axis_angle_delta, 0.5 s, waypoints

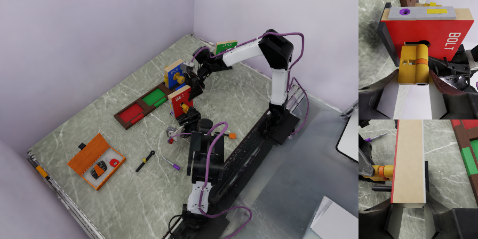R 364 -78 102, 9 94 -32, 95 -18 -25, 30. L 296 -19 95, 90 -34 -27, 25 -9 96, 45. Camera -47 446 939, 36 -41 -84, -75 -67 0

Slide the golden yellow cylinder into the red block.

right position: 0.0 0.0 0.0; rotation: 0.31 0.27 -0.91 0.2; gripper: 0.0
left position: 0.3 0.0 0.4; rotation: -0.78 -0.51 0.37 0.9; gripper: 0.0
